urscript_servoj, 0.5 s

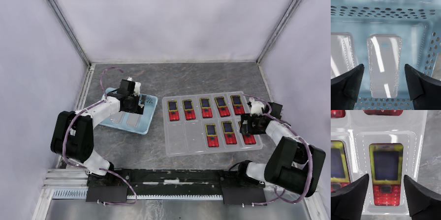R joints -23 76 33 -21 -13 -23, 243 -385 29, 49 4 -87, 5 -100 -1, 64. L joints -17 94 56 -23 -3 -3, 346 214 59, 49 -10 -87, -21 -98 0, 80. Camera -111 18 857, 50 3 -87, 1 -100 -3
servoj([-0.4036, 1.3245, 0.5782, -0.3703, -0.2343, -0.4069]) # right
rq_move(73) # right
servoj([-0.2954, 1.6328, 0.9851, -0.4026, -0.0448, -0.0523]) # left
rq_move(27) # left

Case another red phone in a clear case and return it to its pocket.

servoj([-0.2979, 1.6356, 0.9722, -0.4044, -0.0442, -0.0676]) # left
rq_move(25) # left
